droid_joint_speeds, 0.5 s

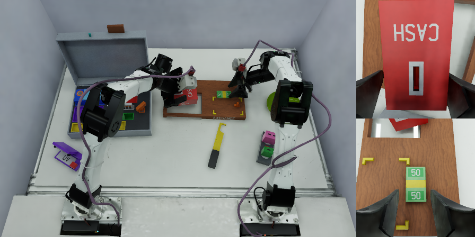R joints -4 145 122 -71 -60 -95, 485 -212 70, 2 87 -50, 100 -2 0, 47. L joints -27 131 99 -25 24 52, 470 22 56, 25 -59 -77, -97 -14 -21, 88. Camera -166 6 976, 49 0 -87, 1 -100 0

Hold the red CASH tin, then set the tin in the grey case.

[0.00, 0.00, 0.00, 0.00, 0.00, 0.00, 0.45, 0.00, 0.00, 0.01, 0.00, 0.00, 0.01, 0.33]
